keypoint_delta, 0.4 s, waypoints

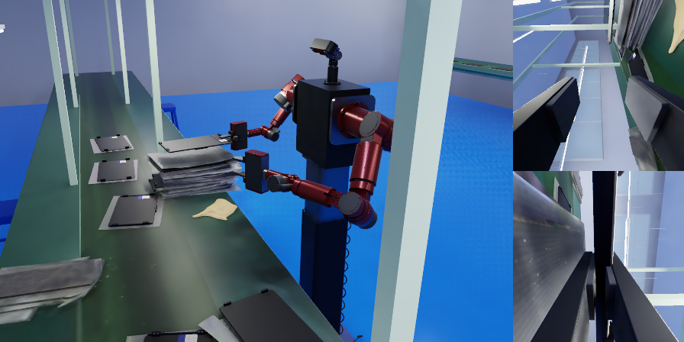R -181 680 2369, -81 1 -58, -1 -100 0, 6. L -75 591 1684, -73 1 68, 1 100 0, 45. Camera 935, 0 34 94, 100 0 0

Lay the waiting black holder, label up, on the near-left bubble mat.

R480524535499512504497525503 L500500500500504500500495500
